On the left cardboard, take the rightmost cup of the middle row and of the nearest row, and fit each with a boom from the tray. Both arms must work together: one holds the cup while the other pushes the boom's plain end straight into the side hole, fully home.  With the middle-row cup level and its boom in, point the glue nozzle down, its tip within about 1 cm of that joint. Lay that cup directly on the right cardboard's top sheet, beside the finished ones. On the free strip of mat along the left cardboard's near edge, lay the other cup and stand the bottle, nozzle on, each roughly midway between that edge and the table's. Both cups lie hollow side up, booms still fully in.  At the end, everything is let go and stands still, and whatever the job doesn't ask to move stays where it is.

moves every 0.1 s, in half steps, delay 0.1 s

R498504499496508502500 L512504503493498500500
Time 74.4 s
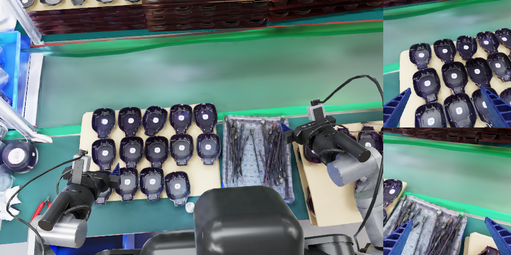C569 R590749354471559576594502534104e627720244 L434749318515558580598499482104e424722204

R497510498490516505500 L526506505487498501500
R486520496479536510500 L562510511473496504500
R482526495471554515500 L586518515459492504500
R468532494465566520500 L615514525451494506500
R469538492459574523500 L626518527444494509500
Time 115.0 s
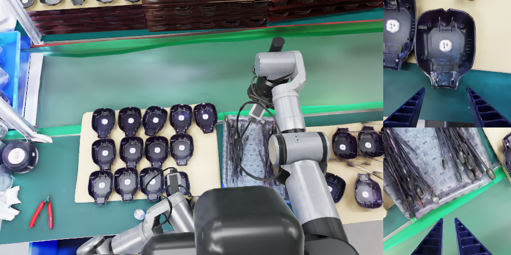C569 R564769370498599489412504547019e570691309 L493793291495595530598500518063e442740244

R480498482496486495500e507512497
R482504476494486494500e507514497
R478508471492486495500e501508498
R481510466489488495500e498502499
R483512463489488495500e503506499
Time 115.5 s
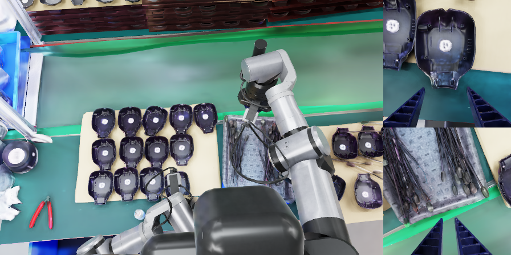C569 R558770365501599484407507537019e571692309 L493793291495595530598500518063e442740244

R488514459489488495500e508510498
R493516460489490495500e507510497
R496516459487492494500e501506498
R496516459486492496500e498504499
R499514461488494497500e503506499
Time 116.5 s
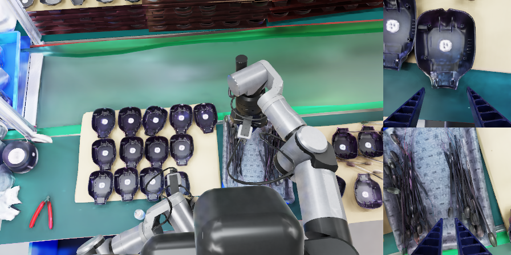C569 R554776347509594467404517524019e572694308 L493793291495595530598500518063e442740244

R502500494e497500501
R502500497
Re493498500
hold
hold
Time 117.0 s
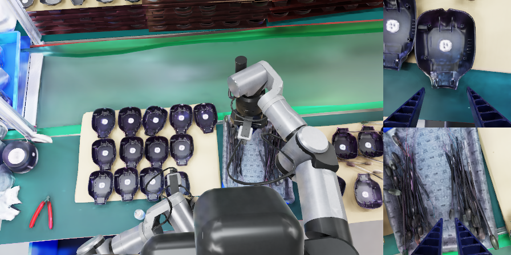C569 R555776347509594467404517524019e573695308 L493793291495595530598500518063e442740244

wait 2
R499506497
R499514494502500501500
R499532487507500507500
R500544481511500509500
R500556471512500510500
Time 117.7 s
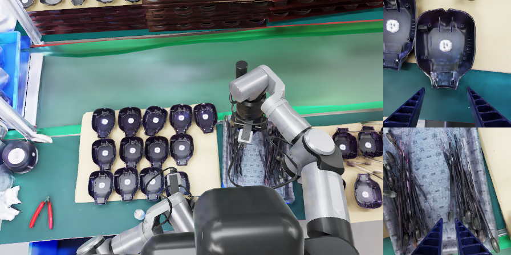C569 R555780345506595470404514525019e579698306 L493793291495595530598500518063e442740244

R495560471516500513500
R498558470513500513500
R496550473511500512500
R498534482507500507500
R499522487505500503500
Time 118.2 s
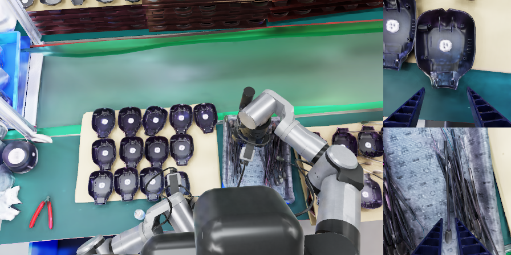C569 R554794339497598481404502526019e595708299 L493793291495595530598500518063e442740244

R499510497
R502504497
hold
hold
R501504498 L500502500
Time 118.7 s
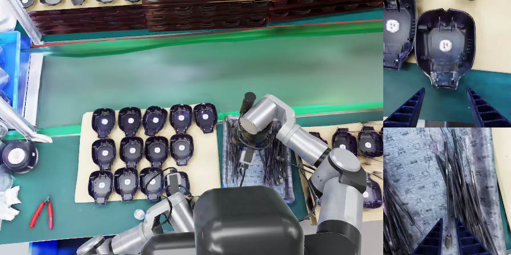C569 R554795339496598483403500526019e597709297 L493793291495595530598500518063e442740244

R501504498 L498506499500502500500
R499506497 L498510499
R498504499 L499510497500504500500
R498506499499500502494e495518490 L498510496
R500506500499500502494e493522488 L498510496
R499506497 L498512496500502500500
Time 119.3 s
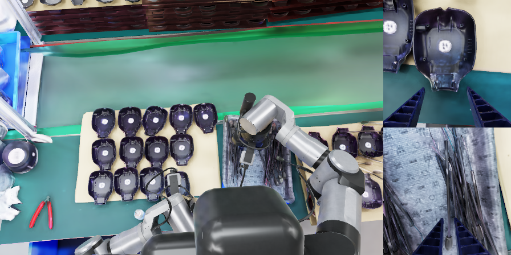C569 R554796339496598483403500526016e596711297 L493795292495595531599500516063e441739243

R499504497 L499510497e491496506
R499504497 L498510496e492496509
R498506499 L500508500
R498506499e493518488 L500510500
R501506498e493522488 L500508500
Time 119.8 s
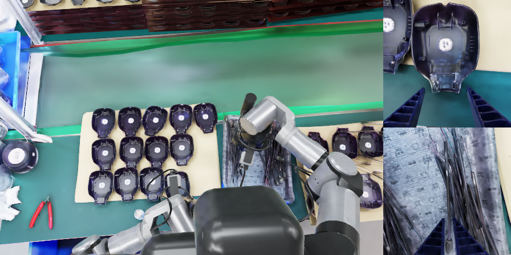C569 R554798338496598483404500526014e596713296 L493797291496595531599500515063e439739244

R498508496 L500508500
R498508499 L500510500
R499510497 L499510497
R499510497 L499510497
R499510497e492516490 L499510497
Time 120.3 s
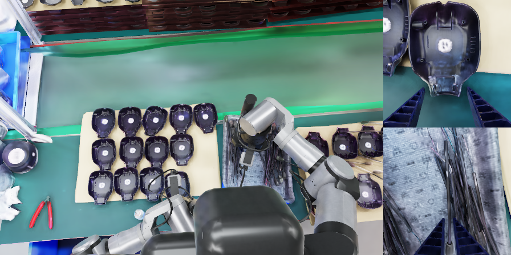C569 R554799338495598483404500527014e594715294 L493799291496595531599500514063e439739244

R499510497e490518489 L499512497
R496510495 L499512497
R499508497 L499510497e495496508
R499508497 L499506497e495496511
R499510497
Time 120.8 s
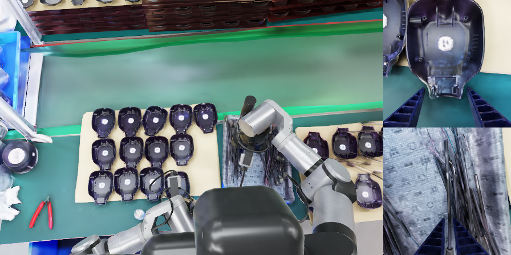C569 R554801338495598483404500527014e593718293 L493801291496595531599500515063e438738244

R499512497
R499512497e490516489
R499506497500500500486e492514490 L500500500500502500460
R498502496499502502486 L500500500500502500460
L500500500500500500460
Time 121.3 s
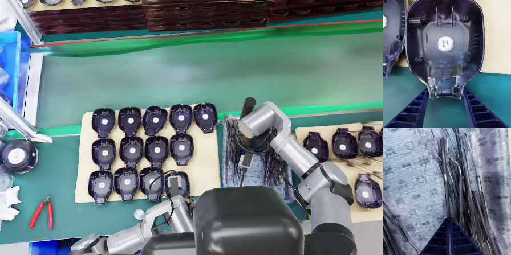C569 R554803337495598483404500526004e591720291 L493802291496595531599500514049e438738244

L500500500500500500460
L500500500500500500460
L500500500500500500460
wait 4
R500494500 L503492499
R500488500 L504486501
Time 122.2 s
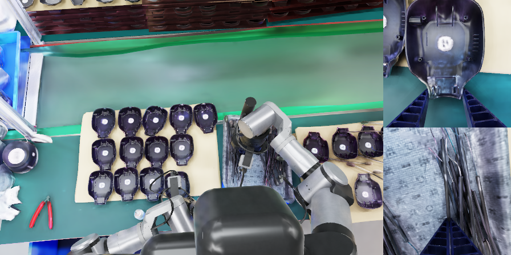C569 R554803337495598483404500527004e592720291 L493801291495595531599500514048e438738245

R500472500 L509470504
R502458501 L511460505500502500490
R493454507502496504496 L513458506501516498490
R483454511503492507496 L512460508501528498490
R466464516503488514496 L505474510501544498490
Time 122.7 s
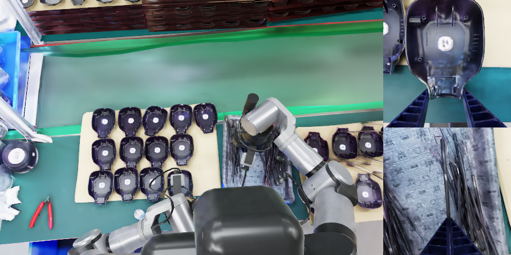C569 R554795337494598483403499526004e594718292 L495794291498595530600500506048e438737248

R454474523501484520496 L506486513504556498490
R443484525502482523496 L500492514504560498490e440454537
R439488527503480525496 L502496511501564498490e442448538
R437490528503480525496 L500496514503566499490
R438488529503482525496 L500498512503566499490
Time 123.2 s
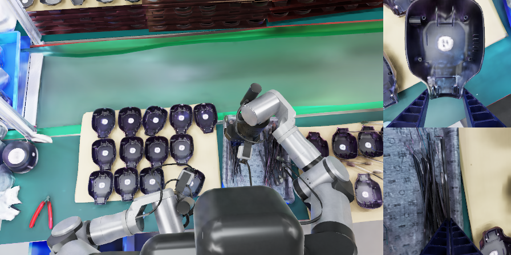C569 R540790343476595481403477508004e588715296 L497791293518595527586498448048e425726257

R438488526503480525496 L497498512503564499490
R439490527501480524496 L498498513503564499490
R438492522500482522496 L498498513503564499490
R440492516500486522496 L498498513501564498490
R442496498500490514496 L496498514501558498490
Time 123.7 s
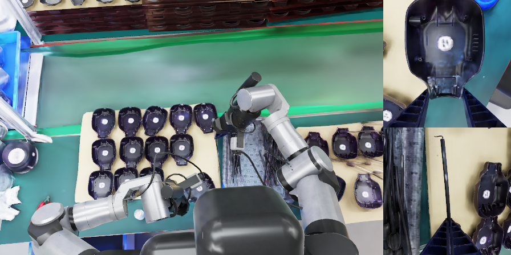C569 R523788348459588477410456491004e578711300 L497791295532594512540498408048e418716264

R444500487499494509496 L496500514503550499490e497480519
R451502473501496506496 L498500511503534499490e501492510
R464502464 L502498508501518498490
R479504463 L501498506500508500490
R489502466 L498500503
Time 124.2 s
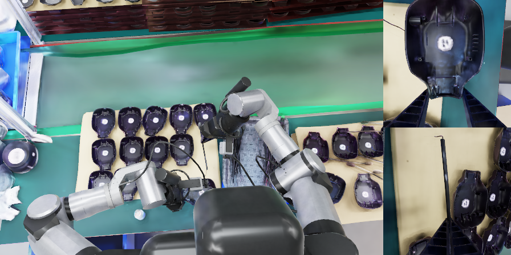C569 R513788343456586476413453490004e575713299 L497791297535594504514499401047e417711268

R499502480
R500500486e516500498
R502500494e512496503
hold
hold
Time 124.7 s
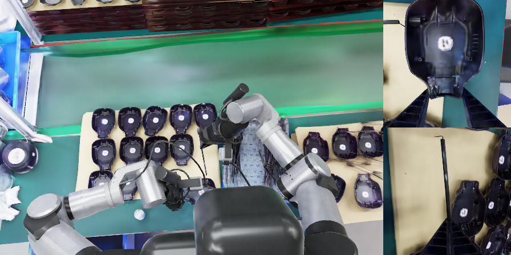C569 R513789339456587476413453489004e579716297 L497791297535594504513499401047e417711268

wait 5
R502502497494502498496
R506504494488504497496
R507506493488504497496
R505502492494504498496
R502500487
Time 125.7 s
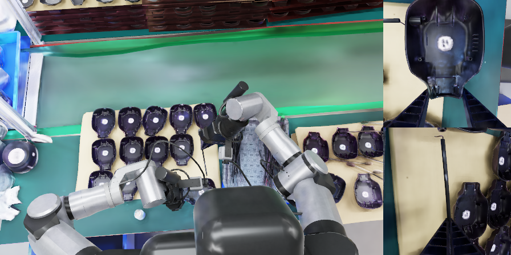C569 R514789338457586472412454494004e577715298 L497791297535594504513499401047e417711268

R501502491
R502502497
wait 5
R502504497
R503506495
R502504497
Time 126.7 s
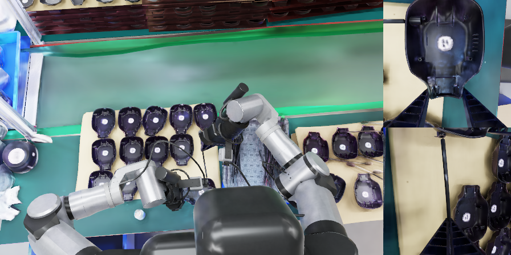C569 R514789336457586471412454494004e578716297 L497791297535594504513499401047e417711268

hold
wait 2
R501500498
R502498497
R501500496
R500500493
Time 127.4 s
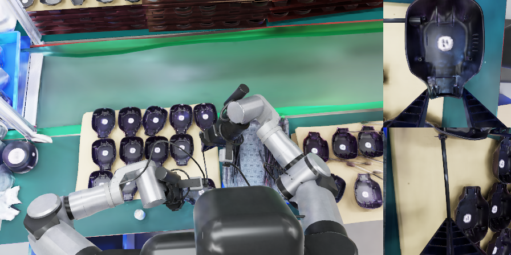C569 R514789336457586472412454495004e580716297 L497791297535594504513499401047e417711268

R502500489
R503500488
R502500487
R500500486
R502500489
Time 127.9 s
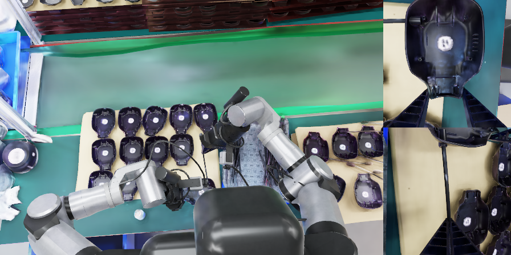C569 R515789333457586472412454495004e582718295 L497791297535594504513499401047e417711268

R502502489
R503502488
R502500489
R502500489
R502500487
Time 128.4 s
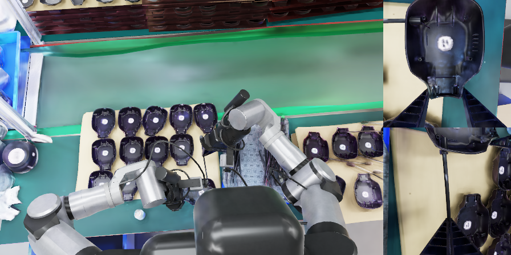C569 R515789331457586472412453495004e583719294 L497791297535594503513499401047e417711268

R502502487
R502500494
hold
hold
hold
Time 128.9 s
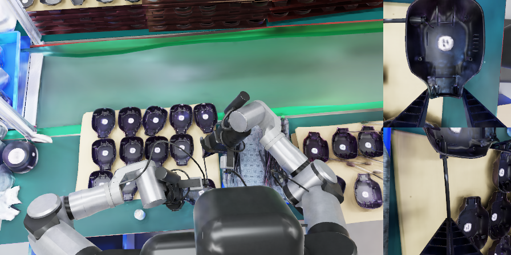C569 R515789330457586472412454494004e585720293 L497791297535594503513499401047e417711268

hold
hold
R499500497499500502514
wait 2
R498500503502500501491
R498500503502500501490
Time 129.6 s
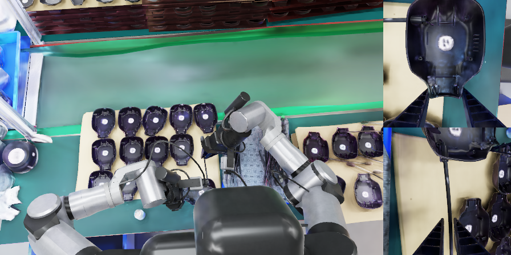C569 R515790329457585471412453495014e585720293 L497791297535594504513499401047e417711268

R501500503502500501495
R499500502
hold
hold
R503492502500500500510
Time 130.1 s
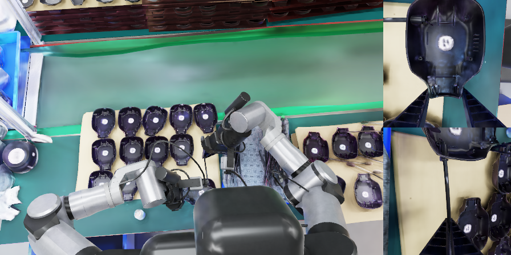C569 R515790330456585472412453494005e585720293 L497791297535594504513499401047e417711268

R507486504500500500510
R517468511500500500511
R523454515500500500506 L501500498
R533452515500500500506 L501502484
R538460508 L502506468
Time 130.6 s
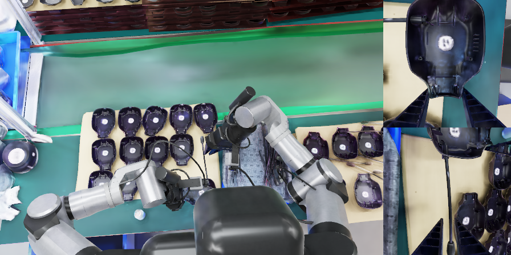C569 R519783332456585472412453494019e588718294 L497790297535594504513499401047e417711268

R546472499 L501512443
R549480491 L501514432
R551486488 L502522439
R549486491 L503532452
R536490492e537484495 L502536471
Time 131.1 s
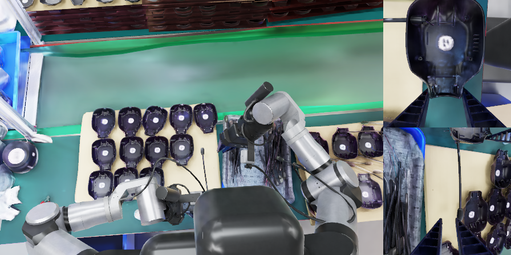C569 R531777331456585472412453494021e597716292 L497794286534594504513500401047e415714262

R523494494e529482500 L501538479
R510500495 L498532492
L498526492
L501516496
L501510496
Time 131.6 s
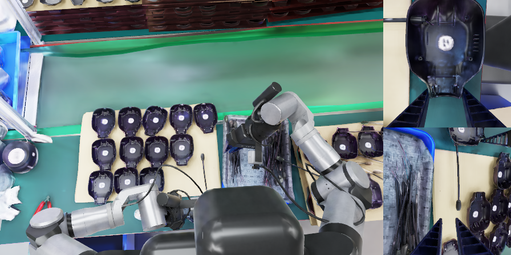C569 R535776331456585472412453494021e602714291 L497801283535594504513499401047e416717259

L501506496
L501504496
L501502496
L501502496
L501502496
L501502496
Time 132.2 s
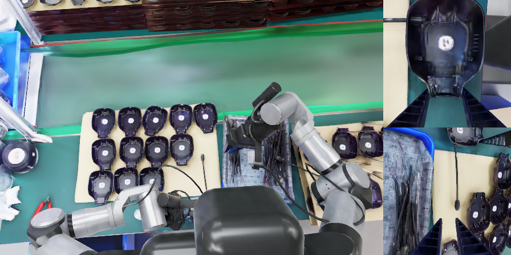C569 R535776330456585471412453494021e602714291 L497802283535594504513499401047e416717259

hold
hold
hold
L500500500500502500522
L500500500500502500522
L499500502500500500519
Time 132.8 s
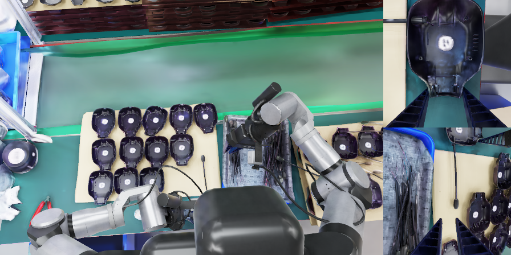C569 R535776330456585471412453494021e602714291 L498802282535594503512499401056e416717259

hold
hold
hold
hold
L497490501
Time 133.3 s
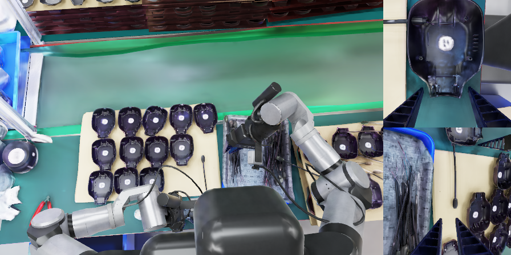C569 R535776330456585471412453494021e602714291 L498802282535594503512499401067e416717259

L496480499
L493458500
L490442501
L491434503
L491434503
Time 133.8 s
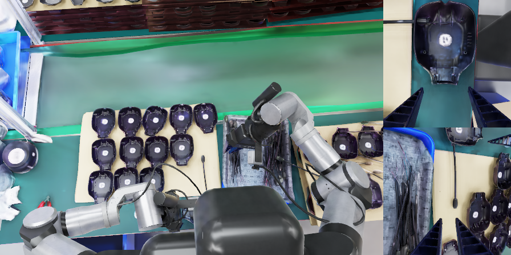C569 R535776330456585471412453494021e602714291 L495792282534594503513498401067e413712260

L493450503
L496468502
L498484499
L500494500
hold
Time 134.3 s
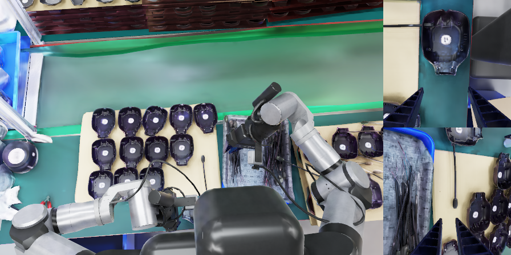C569 R535776330456585471412453494021e602714291 L494785282535594503512499401067e410708261

hold
hold
hold
hold
hold
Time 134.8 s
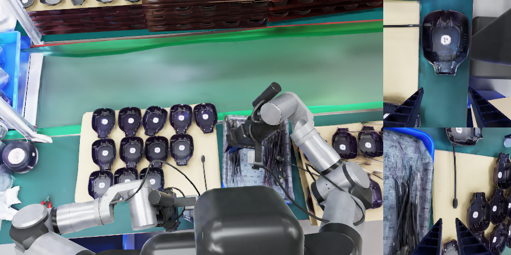C569 R535776330456585471412453494021e602714291 L494785282535594503512499401067e410708261

hold
hold
hold
hold
hold
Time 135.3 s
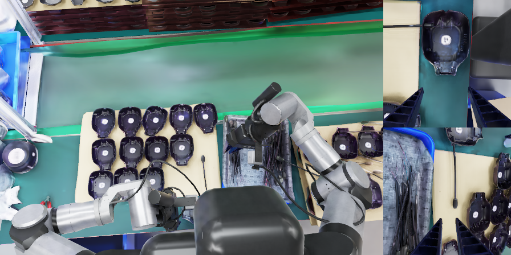C569 R535776330456585471412453494021e602714291 L494785282535594503512499401067e410708261

hold
hold
hold
hold
hold
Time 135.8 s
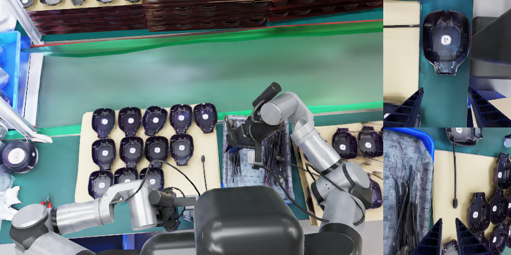C569 R535776330456585471412453494021e602714291 L494785282535594503512499401067e410708261

done
